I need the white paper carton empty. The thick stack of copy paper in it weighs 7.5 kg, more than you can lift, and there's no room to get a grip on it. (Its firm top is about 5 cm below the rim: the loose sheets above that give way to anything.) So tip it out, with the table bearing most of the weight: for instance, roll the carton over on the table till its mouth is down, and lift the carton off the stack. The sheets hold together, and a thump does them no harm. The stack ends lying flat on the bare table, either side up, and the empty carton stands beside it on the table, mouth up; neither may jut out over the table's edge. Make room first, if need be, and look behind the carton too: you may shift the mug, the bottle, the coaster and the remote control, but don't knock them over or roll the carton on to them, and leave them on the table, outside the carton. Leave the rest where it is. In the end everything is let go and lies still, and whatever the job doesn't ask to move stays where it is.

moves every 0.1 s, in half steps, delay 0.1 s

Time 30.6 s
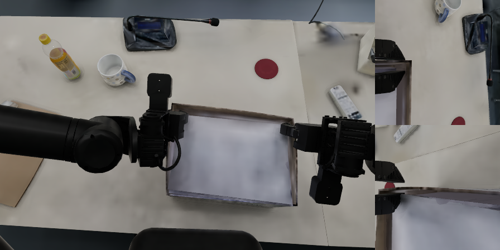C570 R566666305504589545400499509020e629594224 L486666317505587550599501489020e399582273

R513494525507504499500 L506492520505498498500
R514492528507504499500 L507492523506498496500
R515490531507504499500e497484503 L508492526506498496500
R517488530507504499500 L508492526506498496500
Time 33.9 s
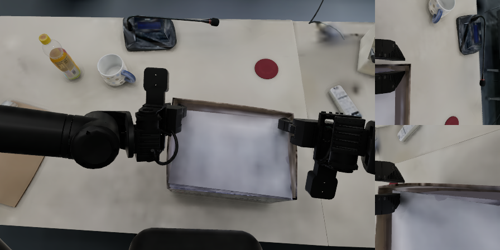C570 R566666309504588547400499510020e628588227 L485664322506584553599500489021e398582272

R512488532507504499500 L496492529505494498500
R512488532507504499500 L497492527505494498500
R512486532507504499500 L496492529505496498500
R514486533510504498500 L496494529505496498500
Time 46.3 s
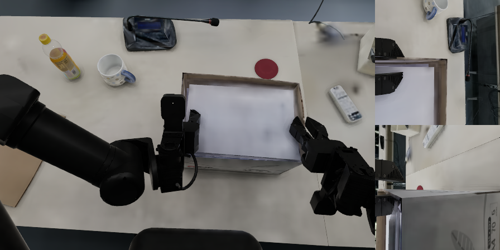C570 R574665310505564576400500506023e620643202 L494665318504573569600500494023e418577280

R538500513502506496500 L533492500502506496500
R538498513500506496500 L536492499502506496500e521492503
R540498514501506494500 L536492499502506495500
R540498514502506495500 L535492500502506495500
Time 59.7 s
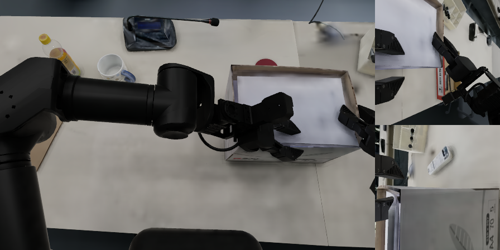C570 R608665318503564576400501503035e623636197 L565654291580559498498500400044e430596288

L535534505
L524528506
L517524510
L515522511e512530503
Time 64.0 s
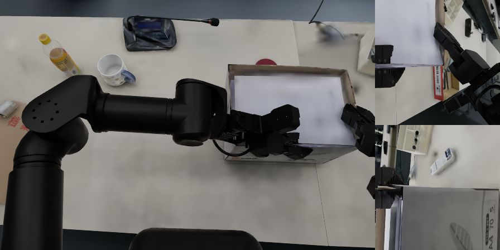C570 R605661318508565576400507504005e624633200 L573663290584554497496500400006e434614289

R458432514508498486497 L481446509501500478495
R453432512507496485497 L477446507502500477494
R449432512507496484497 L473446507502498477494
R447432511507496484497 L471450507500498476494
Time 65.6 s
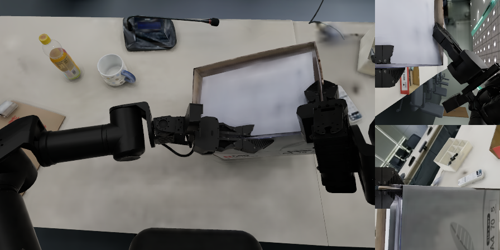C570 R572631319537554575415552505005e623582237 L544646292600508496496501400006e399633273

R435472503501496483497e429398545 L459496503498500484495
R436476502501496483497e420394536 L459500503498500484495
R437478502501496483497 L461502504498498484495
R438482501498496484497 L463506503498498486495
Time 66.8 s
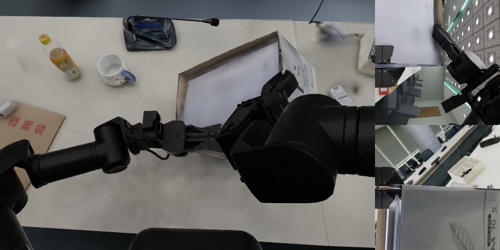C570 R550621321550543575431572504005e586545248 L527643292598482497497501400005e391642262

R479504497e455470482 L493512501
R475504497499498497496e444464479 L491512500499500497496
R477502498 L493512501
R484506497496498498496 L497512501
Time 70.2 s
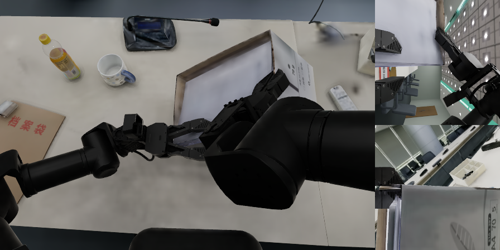C570 R546621321551541575433575504005e574539245 L514646293598478496496501400043e386642256

R493508497 L443508514508502506500
R493508497 L465492533520500514500
R493508497 L496474542530502516500
R493508497 L510460546536504516500e509478528
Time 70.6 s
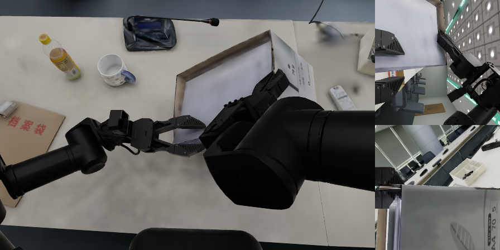C570 R546621321551541575433575504005e574539245 L507647296599486493494510401043e382638254

R493508497 L514464546536504518500e513480530
R493508497 L516458558534500517500
R493508497 L500500500500500500500
R493508497 L500500500500500500500
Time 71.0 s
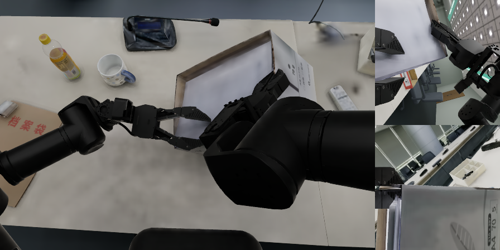C570 R546621321551541575434575504005e574539245 L509644296599496484486525404046e384635258

R493508497 L504512506507504510500
R493508497 L501498503
R493508497
R493508497
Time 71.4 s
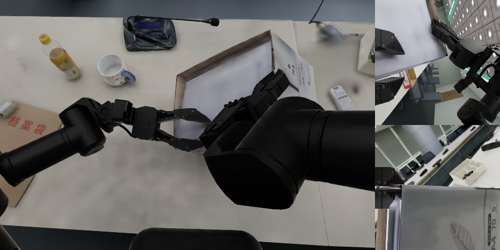C570 R546621321551541575434575504005e574539245 L509645296599497483484526405045e384635258

R493508497
R493508497 L490494502505500502500
R493508497 L484486502509500504500
R493508497 L476472505520502509500
R493508497 L473462507529504513500
R493508497 L492458532535502516500
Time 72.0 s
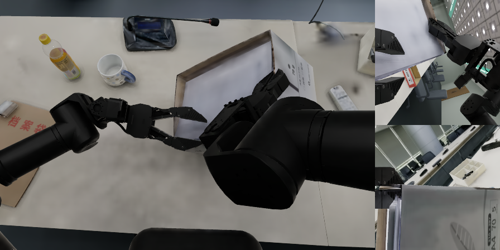C570 R546621321551541575434575504005e574539245 L506642296598504482481534408045e382631258

R493508497 L514464546536502516500
R493508497 L525464551536504516500
R493508497 L524464553536504516500
R493508497 L524464555536504516500
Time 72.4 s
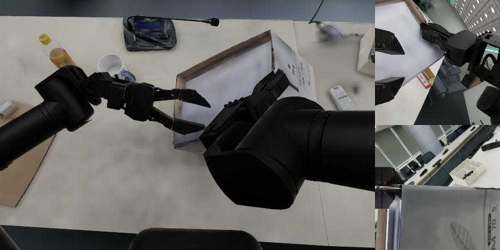C570 R546621321551541575434575504005e574539245 L508635305596521482473553420045e385625264

R493508497 L522464554536502516500
R493508497 L524464553536502516500e537478539
R493508497 L525464551536504516500e542478539
R493508497 L530462546535504514500
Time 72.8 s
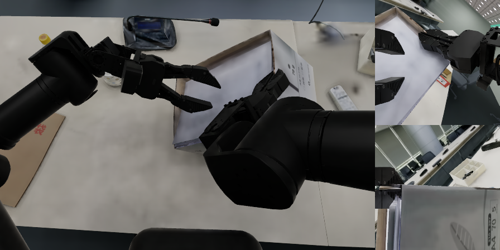C570 R546621321551541575434575504005e574539245 L513630315592538487463568437045e392619272

R493508497 L529464542535502514500
R493508497 L533466535535504516500
R493508497 L534468531536504516500
R493508497 L539468526536504516500
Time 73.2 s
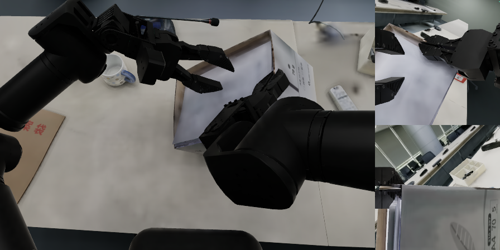C570 R546621321551541575434575504005e574539245 L519624323586550497453577457045e401612279

R493508497 L540472523534504517500
R493508497 L541472521534504517500
R493508497 L541472521536504516500
R493508497 L540472523536504516500e548468515
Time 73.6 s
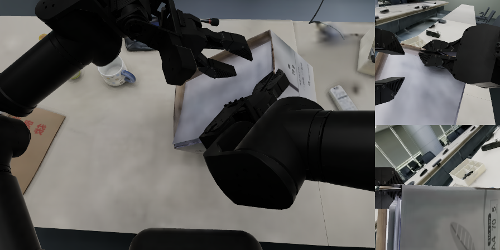C570 R546621321551541575434575504005e574539245 L527618328579560509442579479045e410604284

R493508497 L541474521535504516500e551468514
R493508497 L543480517527504512500
R493508497 L540490518524504511500
R493508497 L538512517514502508500
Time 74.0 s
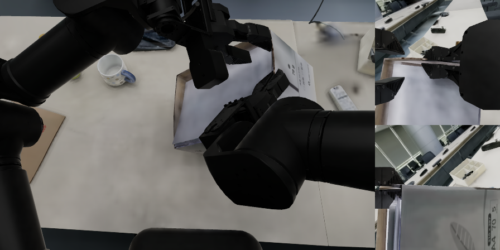C570 R546621321551541575433575504005e574539245 L536614332573565521434575499045e419597286

R493508497 L534522513505500502500
R493508497 L525520509
R493508497 L518520508
R493508497 L516518507
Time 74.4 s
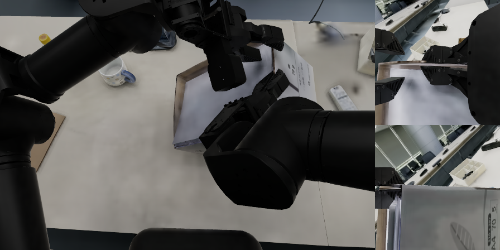C570 R546621321551541575433575504005e574539245 L542617335572566524432573502045e425597287

R493508497 L515518505
R493508497 L514514504
R493508497 L512514503
R493508497 L509510504
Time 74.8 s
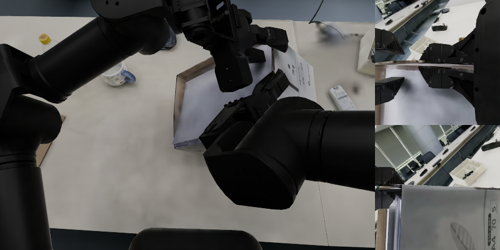C570 R546621321551541575433575504005e574539245 L545620335572566524432573502045e428597288

R493508497 L509510504
R493508497 L511512505
R493508497 L509512504
R493508497 L504508500
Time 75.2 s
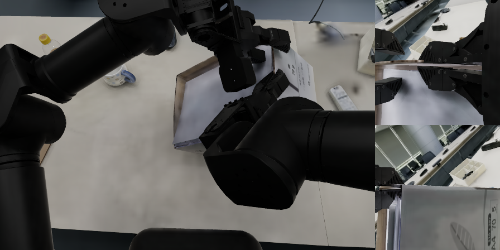C570 R546621321551541575433575504005e574539245 L547622336572566524432573502045e429598288

R493508497
R493508497
R493508497
R493508497
R493508497
R493508497
R493508497
R493508497
R493508497
R493508497
R493508497
R493508497
R493508497 L499500502500500500460
R493508497 L499500502500500500460
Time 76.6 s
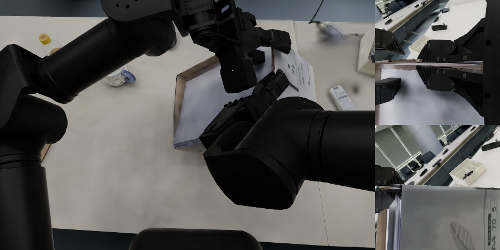C570 R546621321551541575433575504005e574539245 L547622336572566524432573502040e430598288

R493508497 L499500502500500500465
R493508497 L500500500500500500484
R495508498 L497506501
R495508498 L497504501
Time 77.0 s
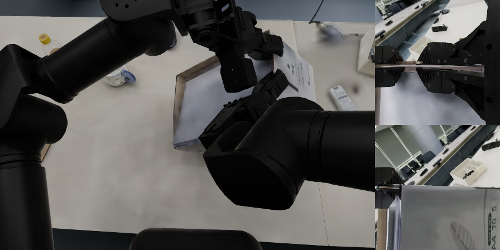C570 R546620321551541575433574504004e574539245 L547622336572565524433574503005e430598288

R495508498 L497504501
R496506498 L497502503
R499504497500500500497 L498500505
R501504498 L497500507501498503496
R504502500501500498497 L494500508
Re490494493 L494500508
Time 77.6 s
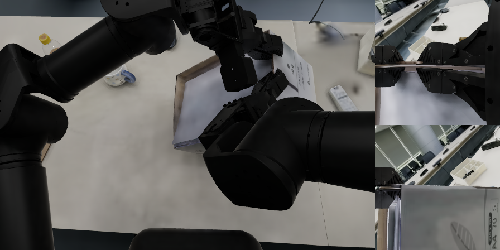C570 R546620321551541576433574505004e574538244 L547622336572566524432573503004e430598288

Re490494493 L494500508
L494500508
R503502499 L494500508
R503502499 L494500508
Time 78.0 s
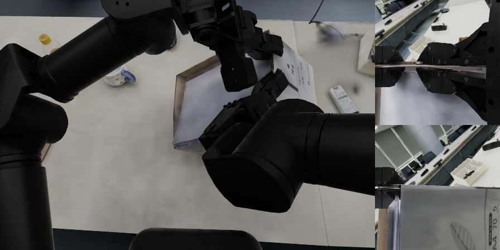C570 R545620321551541576433574505004e573538244 L547622336572566524432573503004e430598288

R503502499 L494500508
R503502499 L494500508
R503502499 L495500506
R503502499 L495500506
R503502499 L495500506
R503502499 L495500506
R503502499 L495500506
R503502499 L495500506
R503502499500502500537 L495500506
R503502499500502500537 L495502506
R503502499500500500530 L495502506
R503500499500500500512 L495500506
L495500506
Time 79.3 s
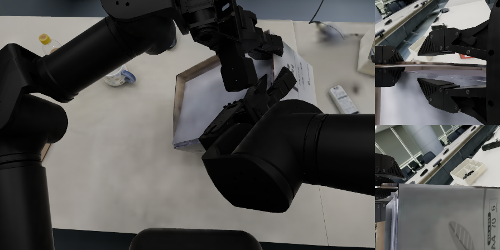C570 R546621321551541576433574504038e573538244 L547622336572566524432573503004e430598288

L495500506
L495500506
L495502506
R493492497500500504500 L495502506
R485486493500500509500 L495500506
R466470487502500521500 L495500506
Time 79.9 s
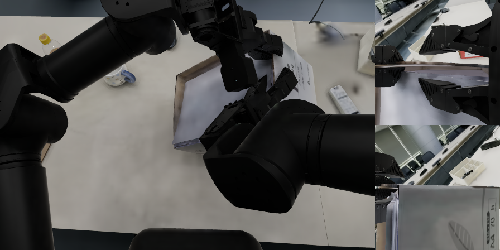C570 R545620320551542575432573505040e574538243 L547622336572566524432573503004e430598288

R453458479503500528500 L495500506
R455444478504498530500 L495502506
R466440478502496529500 L495502506
R503440484503492523500e569510444 L495500506
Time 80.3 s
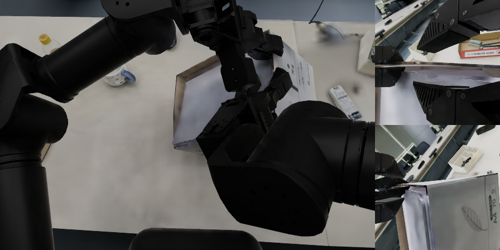C570 R538613316542551575420559505040e581538237 L547622336572566524432573503004e430598288

R534442489503490517500e584522439 L495500506
R548446491503492512500 L495500506
R548464500503490512500 L495502506
R549480509502490514500 L495502506
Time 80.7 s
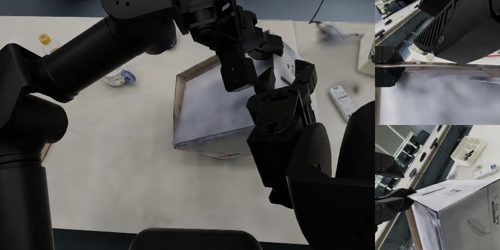C570 R544602313531554578413550499040e597543227 L547622336572566524432573503004e430598288

R545506518502492514500 L495500506
R539522526502492514500 L495500506e496488498
R537536525500490511500 L490500507500498500496e490490498
R539538526500490511500 L486500507499498497496
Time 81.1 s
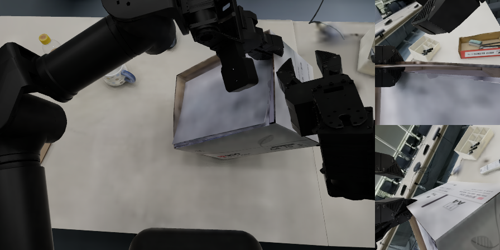C570 R553603318520554582409542494040e611555224 L547622336572566524432573503004e430597288

R537538525499490513500 L475498506499498493496
R537538525499492513500 L469496506500498491496
R538534528499492513500 L456496504499498488496
R538534528499490513500 L450496504499498487496
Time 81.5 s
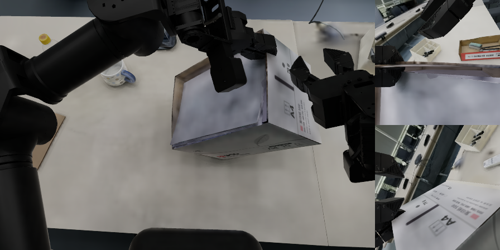C570 R560610324510555583407535488040e621570224 L543621337575562524436576503004e424598287

R537536525501492513500 L439496503499500482496
R534538522501492513500 L434498501498500479496
R529540518500490515500 L430500499498500479496
R527542512500488515500 L431504497498500479496
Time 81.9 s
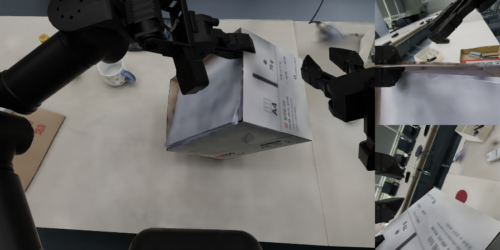C570 R568617329499555584406527481040e628587223 L530619337582552524446584502004e410604283

R522544505501486518500 L434506496499502478496
R517544501502486521500 L434508494497502477496
R511544494503486523500 L437510493497502477496e450548464
R509546489503484523500 L440510492499502478496e457546465
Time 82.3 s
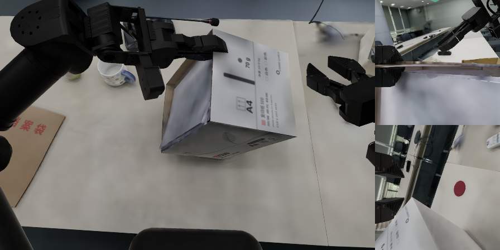C570 R572627329483554583406516470040e630611221 L515620338589538524460592502004e396611276

R507544485504484521500 L442512491497504477496
R505542485504486521500 L443512490498504475496
R502528490503490517500 L444514488500504476496
R502516495504494511500e493520462 L446512489500504476496
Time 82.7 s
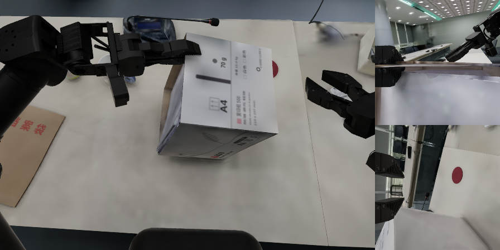C570 R573637327466549580408502460040e624635218 L501622338594524524475597502004e388618269

R502506496e508486462 L449512488498506475496
R505512494 L453512488499506473496
R501504498 L462508487500506476496
L471504487501506478496
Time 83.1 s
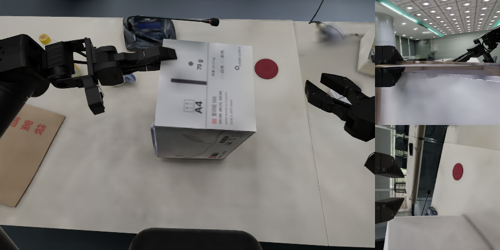C570 R573638326463547580409500458040e624637213 L487627339597509524490600501004e383622263

Re509480489 L491494487502506486496
Re510478487 L498490486501506487496
R502504496 L496490485502506486496
L502486486500506489496
